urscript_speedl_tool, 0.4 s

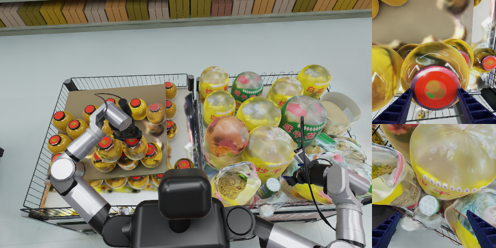R 470 1004 360, -28 84 47, 85 -1 53, 103. L -300 994 526, -1 98 17, 100 0 5, 68. Camera 1408, -2 85 53, 100 2 0

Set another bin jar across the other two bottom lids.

speedl(in_tool([0.000, 0.000, 0.000, 0.00, 0.00, 0.00]), a=5) # right
rq_move(0) # right
speedl(in_tool([0.000, 0.000, -0.001, 0.01, 0.02, 0.01]), a=5) # left
rq_move(0) # left
